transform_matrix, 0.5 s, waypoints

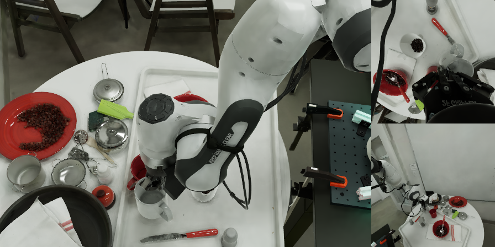R 568 125 133, 2 1 -100, 55 84 2, 8. Camera 441 567 1132, 8 -53 -84, -99 -14 0
matrix: -0.837 0.547 0.017 0.568 0.547 0.837 0.008 0.125 -0.010 0.015 -1.000 0.133; gripper: 0.008

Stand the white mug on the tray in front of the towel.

matrix: -0.981 0.195 0.002 0.511 0.195 0.981 -0.007 0.041 -0.003 -0.006 -1.000 0.256; gripper: 0.000
